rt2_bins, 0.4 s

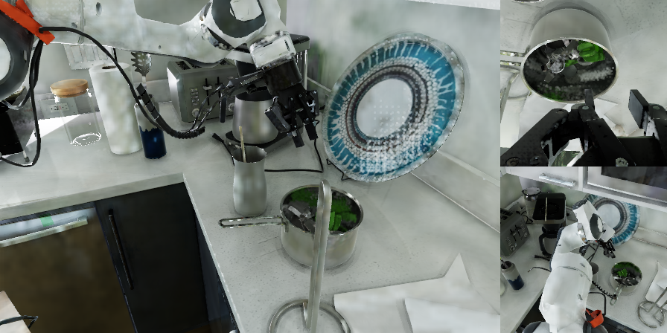R 703 -215 219, -3 -51 -86, 99 -15 6, 40. Camera 142 -562 545, 63 57 -52, 66 -75 -2

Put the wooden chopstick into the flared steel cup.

0 153 190 170 104 125 177 137
